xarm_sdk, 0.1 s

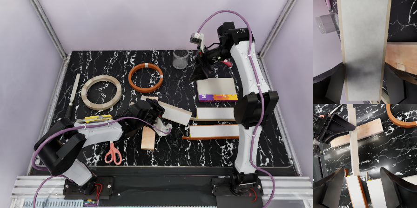R 394 -123 256, 1 83 -56, 91 -24 -33, 62. L 325 36 100, 60 -57 -56, -50 28 -82, 65. Camera -174 7 949, 52 2 -85, 1 -100 -2
right.set_servo_cartesian([394.0, -123.4, 255.8, -149.0, -49.5, 50.7])
right.set_gripper_position(610)
left.set_servo_cartesian([324.6, 36.4, 100.0, -124.6, -6.6, -128.9])
left.set_gripper_position(632)

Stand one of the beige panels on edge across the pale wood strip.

right.set_servo_cartesian([373.2, -102.8, 224.7, -146.8, -43.7, 53.9])
right.set_gripper_position(606)
left.set_servo_cartesian([337.8, 33.7, 130.7, -117.1, -5.5, -129.7])
left.set_gripper_position(230)
